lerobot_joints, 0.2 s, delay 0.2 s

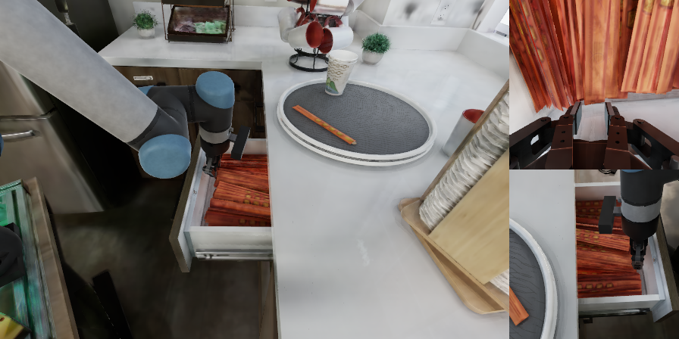R joints -204 -65 120 -142 -76 26, 528 -20 -92, 5 24 -97, -76 -62 -19, 29. Camera 277 -500 407, 47 56 -69, 78 -62 3
{"j1.pos": -203.7, "j2.pos": -64.8, "j3.pos": 120.2, "j4.pos": -142.2, "j5.pos": -75.9, "j6.pos": 26.0, "grip.pos": 34}

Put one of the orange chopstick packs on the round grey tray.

{"j1.pos": -203.5, "j2.pos": -63.7, "j3.pos": 120.5, "j4.pos": -143.1, "j5.pos": -75.7, "j6.pos": 26.2, "grip.pos": 34}
